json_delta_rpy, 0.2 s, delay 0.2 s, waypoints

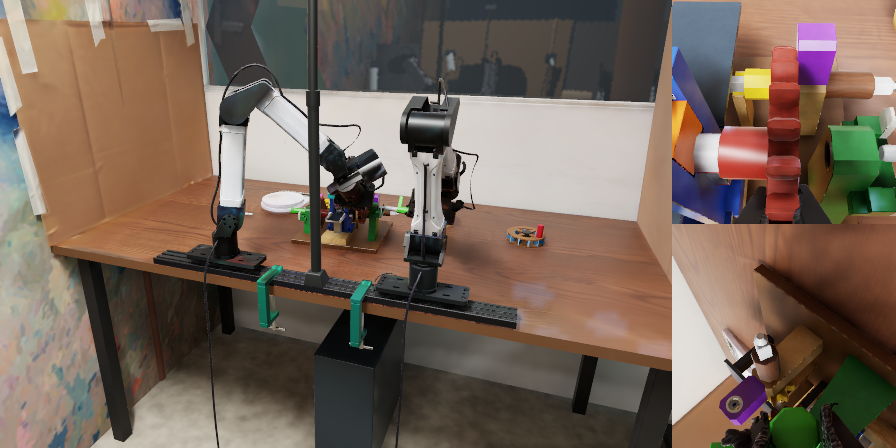R 308 -156 111, 59 57 -56, -69 0 -73, 17. L 272 -20 128, 82 4 -57, 5 -100 0, 10. Camera -982 -405 575, 88 32 -36, 34 -94 0

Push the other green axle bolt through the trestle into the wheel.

{"right": {"position": {"x": -3.4, "y": 8.9, "z": -2.0}, "grip": 0.00}, "left": {"position": {"x": -0.5, "y": 0.7, "z": 0.3}, "rotation": {"roll": -0.1, "pitch": 0.1, "yaw": 0.2}, "grip": 0.00}}
